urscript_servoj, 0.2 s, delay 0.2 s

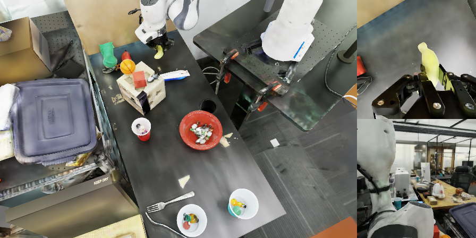R joints -53 47 -5 -123 -47 167 -52, 273 -420 77, -16 -14 -98, -65 76 0, 26. Camera 766 242 945, -31 -34 -89, -74 68 0
servoj([-0.9230, 0.8229, -0.0913, -2.1390, -0.8152, 2.9223, -0.9082])
rq_move(179)

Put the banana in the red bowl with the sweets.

servoj([-0.9241, 0.8244, -0.0899, -2.1370, -0.8100, 2.9222, -0.9157])
rq_move(255)
